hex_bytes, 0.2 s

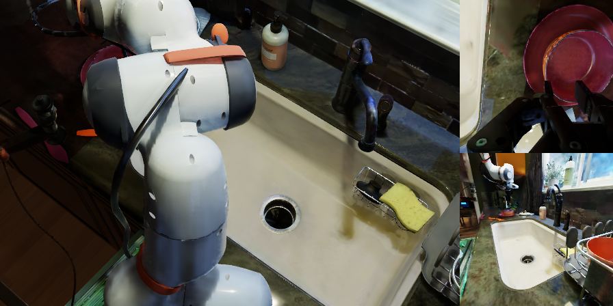R -237 968 839, -17 98 9, -88 -19 43, 32. Camera 1098, 0 87 50, 100 0 0

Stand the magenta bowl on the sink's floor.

80E7C38F0800800800A3F
